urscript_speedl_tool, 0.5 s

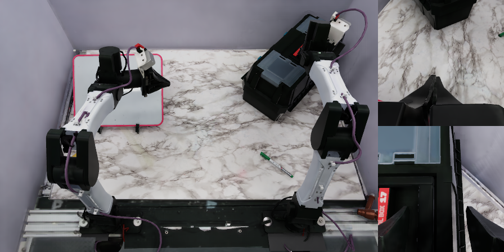R 476 743 710, 62 43 66, 73 0 -69, 69. L -80 720 564, 94 17 28, 29 -2 -96, 2. Camera 956, 0 88 48, 100 0 0

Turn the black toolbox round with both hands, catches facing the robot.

speedl(in_tool([0.000, -0.001, 0.000, 0.01, 0.00, 0.00]), a=5) # right
rq_move(255) # right
speedl(in_tool([0.000, 0.000, 0.000, 0.00, 0.00, 0.00]), a=5) # left
rq_move(254) # left
